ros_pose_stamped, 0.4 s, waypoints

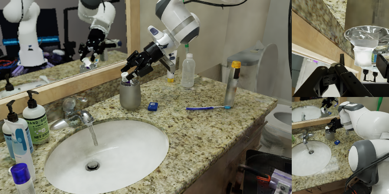R 675 -231 147, 63 54 -56, -72 67 -16, 56. Camera 246 626 527, 33 -83 -45, -93 -37 0
pose: {position: {x: 0.6749, y: -0.2306, z: 0.1468}, orientation: {x: -0.388, y: 0.794, z: 0.118, w: 0.452}}
gripper: {position: 0.0561}

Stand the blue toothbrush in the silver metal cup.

pose: {position: {x: 0.6340, y: -0.2559, z: 0.1662}, orientation: {x: -0.386, y: 0.795, z: 0.118, w: 0.453}}
gripper: {position: 0.0396}
